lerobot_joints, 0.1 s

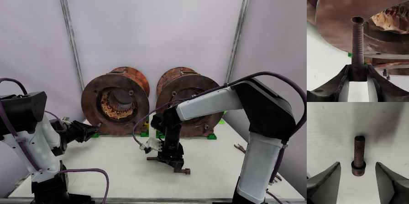R joints 53 95 62 -56 -2 -38, 170 -108 49, -1 5 -100, 100 1 -1, 45. L joints 33 80 8 59 49 -65, 301 322 112, 94 -29 -15, 5 -31 95, 22. Camera -238 -42 500, 93 8 -37, 9 -100 0
{"right_j1.pos": 53.1, "right_j2.pos": 94.5, "right_j3.pos": 61.9, "right_j4.pos": -56.1, "right_j5.pos": -2.3, "right_j6.pos": -38.1, "right_grip.pos": 50, "left_j1.pos": 32.6, "left_j2.pos": 80.2, "left_j3.pos": 8.5, "left_j4.pos": 58.6, "left_j5.pos": 49.2, "left_j6.pos": -64.5, "left_grip.pos": 24}

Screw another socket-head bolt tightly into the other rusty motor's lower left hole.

{"right_j1.pos": 53.1, "right_j2.pos": 94.5, "right_j3.pos": 61.9, "right_j4.pos": -56.1, "right_j5.pos": -2.3, "right_j6.pos": -38.1, "right_grip.pos": 50, "left_j1.pos": 31.0, "left_j2.pos": 82.2, "left_j3.pos": 9.2, "left_j4.pos": 60.5, "left_j5.pos": 47.4, "left_j6.pos": -65.2, "left_grip.pos": 0}
